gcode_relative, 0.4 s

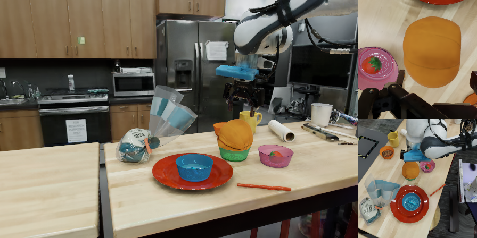R 501 -36 174, 10 0 -100, 98 17 9, 88. Camera -63 645 373, 79 -57 -24, -59 -81 -1

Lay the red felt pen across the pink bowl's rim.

G91 G1 X0.8 Y0.8 Z1.9 A0.0 B0.0 C0.0 S87.8
